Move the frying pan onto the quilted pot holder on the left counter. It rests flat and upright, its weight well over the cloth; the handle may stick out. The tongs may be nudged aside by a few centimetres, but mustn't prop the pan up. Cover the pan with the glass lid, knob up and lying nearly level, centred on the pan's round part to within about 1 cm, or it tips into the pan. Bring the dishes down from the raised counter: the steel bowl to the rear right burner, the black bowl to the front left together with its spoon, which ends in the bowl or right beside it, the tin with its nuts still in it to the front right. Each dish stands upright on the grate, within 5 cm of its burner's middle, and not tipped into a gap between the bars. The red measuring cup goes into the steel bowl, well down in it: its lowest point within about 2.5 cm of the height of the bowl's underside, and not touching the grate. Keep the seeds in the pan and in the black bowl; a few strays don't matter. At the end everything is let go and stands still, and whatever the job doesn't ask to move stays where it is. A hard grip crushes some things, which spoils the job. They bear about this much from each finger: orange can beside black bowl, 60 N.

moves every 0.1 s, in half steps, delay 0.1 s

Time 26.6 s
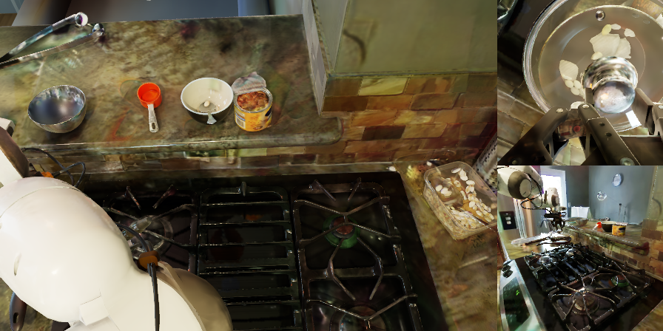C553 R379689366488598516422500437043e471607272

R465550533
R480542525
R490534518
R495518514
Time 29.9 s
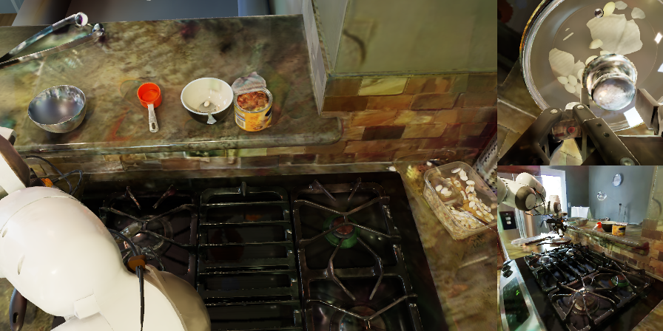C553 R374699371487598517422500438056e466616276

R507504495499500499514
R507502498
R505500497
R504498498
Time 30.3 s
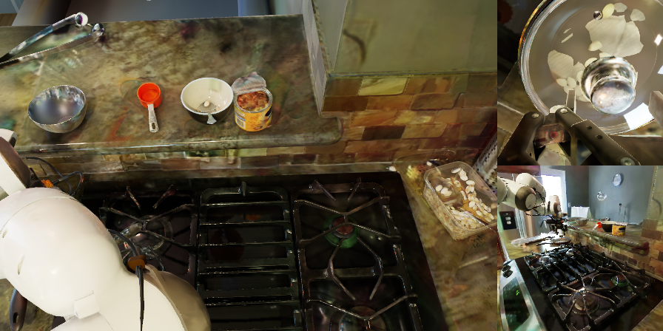C553 R374700370487598517422500438074e466616276

R504498498
R504496498
R504496498
R504496498
R503496497
R503498497
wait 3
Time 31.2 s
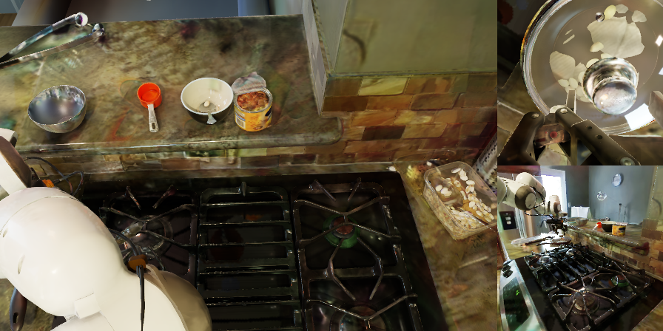C553 R375699370487598517422501438074e466615275

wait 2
R501480496
R504460493
R506422490
R512392487500498497500
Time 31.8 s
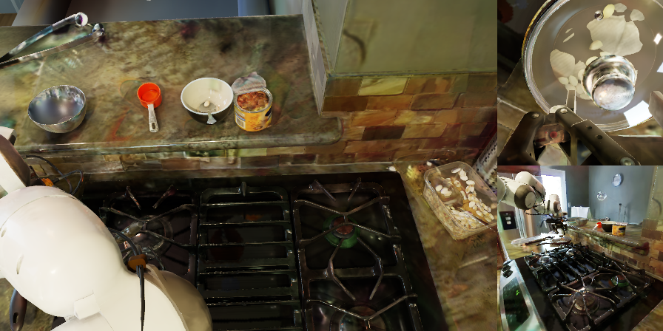C553 R375695370487598517421500438074e467613274

R528368511511482496468
R542354537522466496468
R556364560531454495471
R567380572535448494482
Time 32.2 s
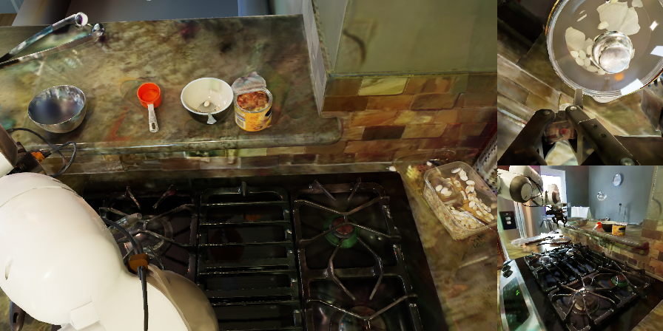C553 R379674375485596524428506431051e471606271

R564404578537448495492
R557422580537450495500
R548438572534456495500
R541448566531460495500
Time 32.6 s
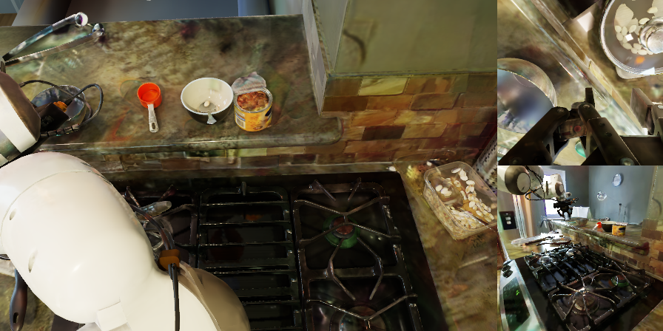C553 R389659386479591536446520418042e478600270

R532458558527464494500
R526464549522468496500
R518472540520476496500
R512476532515480498500
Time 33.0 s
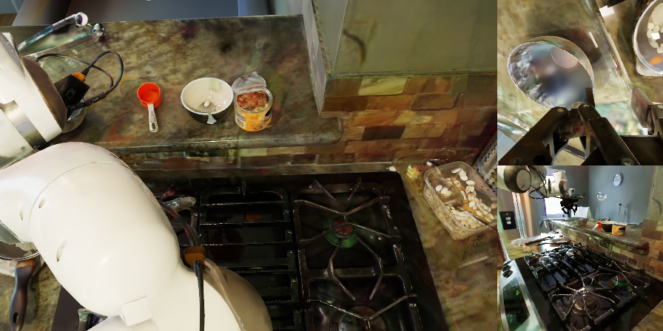C553 R394654393475588541457529414042e481599270

R504484522511486499500
R499490513508490499500
R496494510506494500500
R496496507506494500500
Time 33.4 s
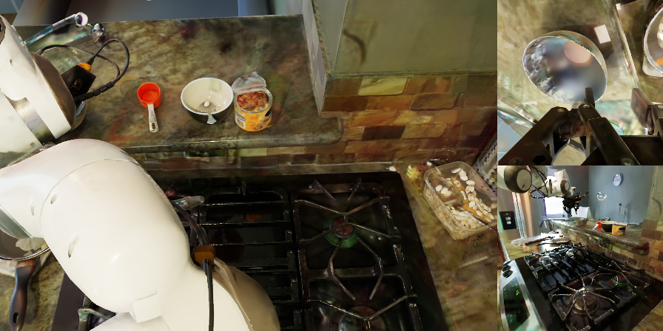C553 R395653395473586543462532413042e483599271

R498496509506496500500
R498494509506496500500
R501496508
R499498507
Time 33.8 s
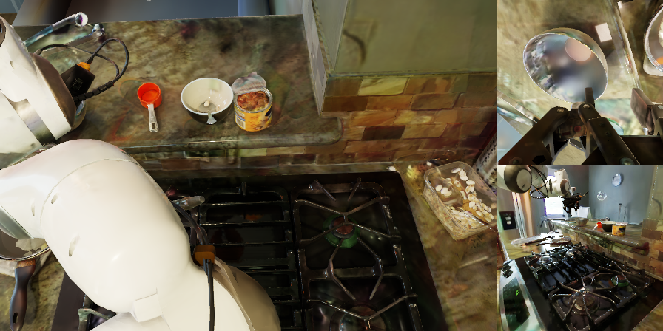C553 R395652396473585544463533413042e483599271

R499500504
hold
hold
hold
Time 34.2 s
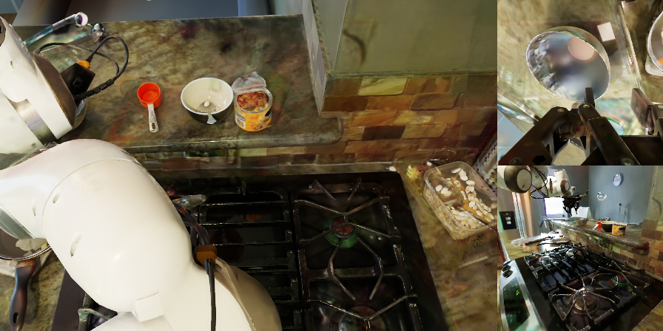C553 R395652396473585545464534413042e483599271

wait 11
R492516509
R484534515
R479552524
R472562531
R472556534
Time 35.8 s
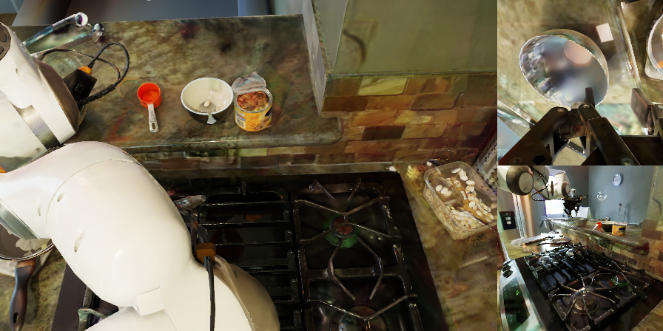C553 R394658397472585544465534413042e482602273

R475544534
R481532531
R483522528
R489510522
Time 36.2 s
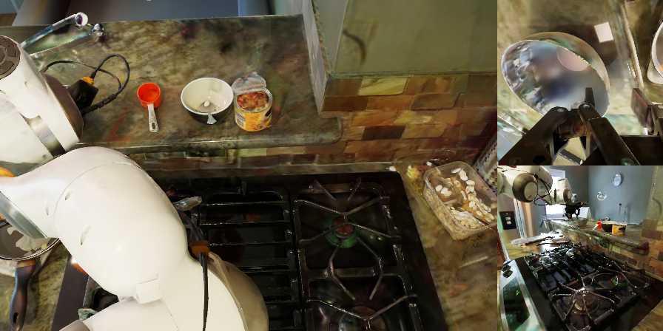C553 R391666401472586544465533412042e480607276

R491502516
R494498513
R496496510
R498496509
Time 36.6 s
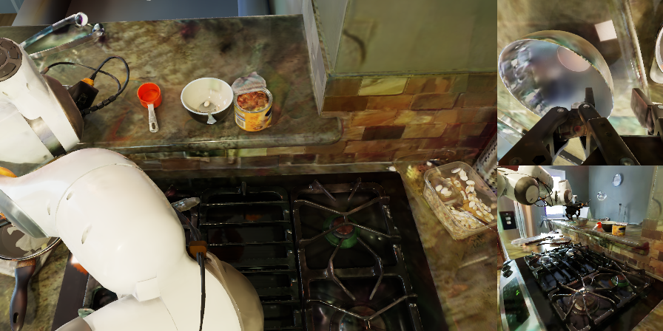C553 R390666402471585544464533413042e479609277

R498496509
R498498506501502499460
R497500503501502499460
R499502501499502499461
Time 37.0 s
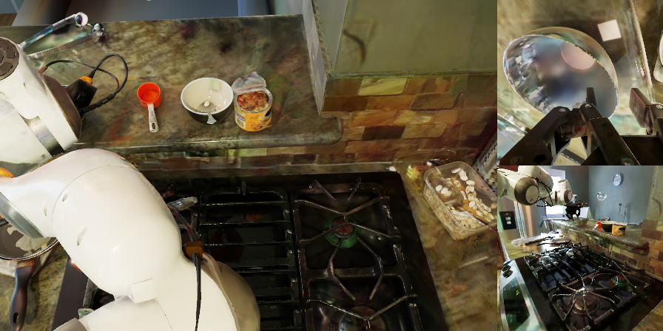C553 R390666403472585545464534413029e478610277

R500502500499502499471
R503500500499500499481
R504500498499500499491
R505500497
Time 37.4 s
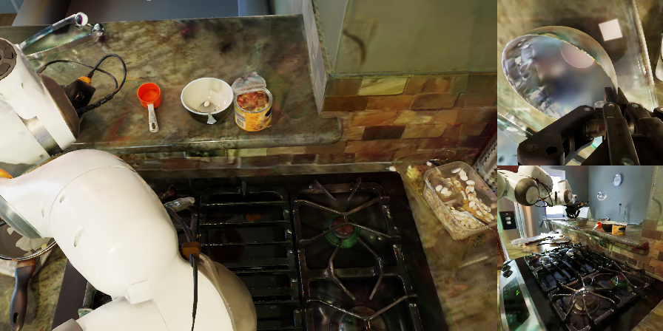C553 R390666403472585545463535414005e478610277

R504500496
R504500496
R503502497
R503502497
R503502497
R501502496
R502480494
R502460491
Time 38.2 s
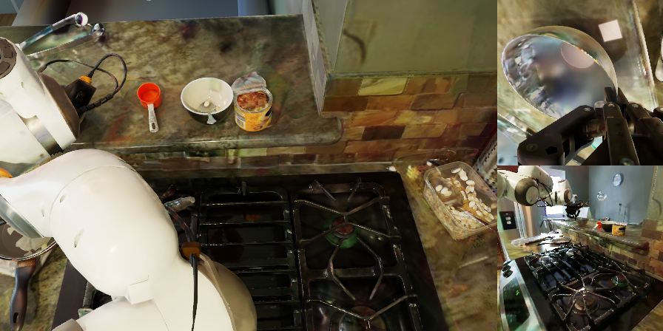C553 R390666403473585545463534414005e478610277

R506444478
R507428468
R508434464
R510446461
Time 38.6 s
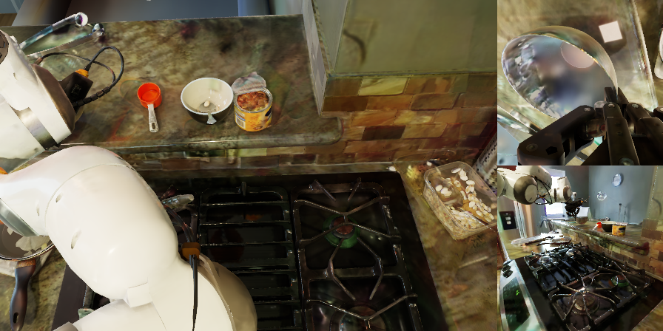C553 R390659402474585546464535414005e478608276

R509468465
R507484471
R504492477
R503494481
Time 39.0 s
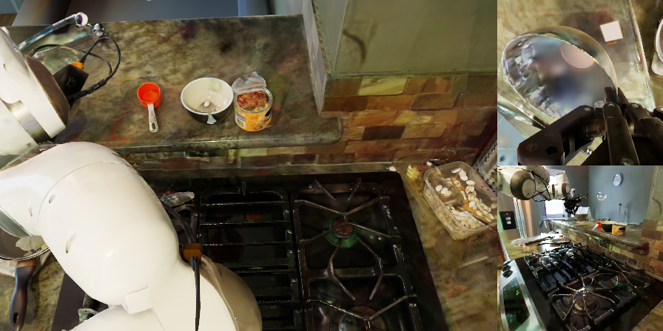C553 R391655400474585546464536414005e479605274

R503494481
R502492483
R502490486
R501492490
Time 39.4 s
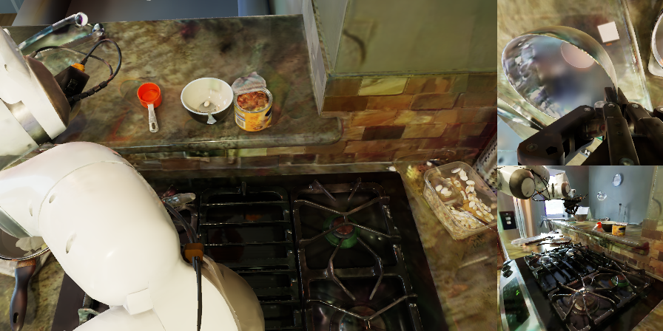C553 R392655398474586544464534413005e480604273

R498496496
hold
R496502504
R496502504
